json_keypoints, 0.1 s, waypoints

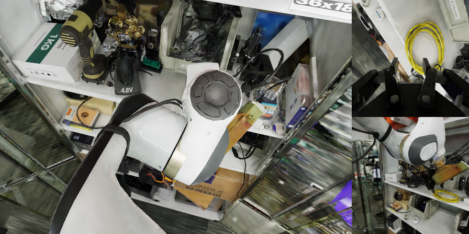R 643 -90 388, 48 5 -88, 74 -56 37, 52. Camera 272 -87 946, 53 8 -84, 17 -99 1
{"arm": {"points": [585.1, -95.7, 493.5, 616.0, -69.6, 375.0, 669.1, -110.2, 401.7]}}

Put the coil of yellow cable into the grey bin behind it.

{"arm": {"points": [594.3, -95.2, 472.5, 625.1, -68.3, 353.9, 678.6, -109.7, 380.8]}}
